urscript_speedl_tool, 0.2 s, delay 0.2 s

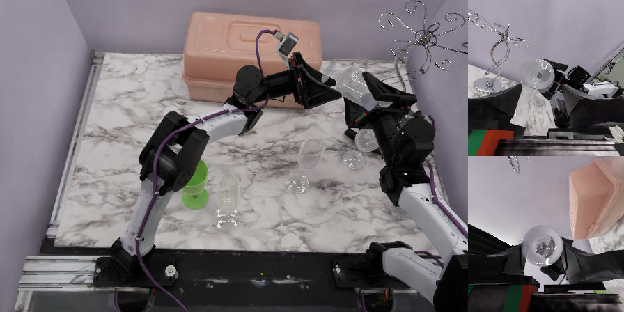R 316 619 533, -15 -6 99, -29 96 2, 68. L 251 618 535, 94 -35 6, -14 -53 -83, 91. Camera 936, 3 87 49, 100 -3 0

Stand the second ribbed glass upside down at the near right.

speedl(in_tool([0.000, 0.000, 0.000, 0.00, 0.00, 0.00]), a=5) # right
rq_move(177) # right
speedl(in_tool([0.002, 0.005, 0.042, -0.02, -0.02, -0.01]), a=5) # left
rq_move(1) # left
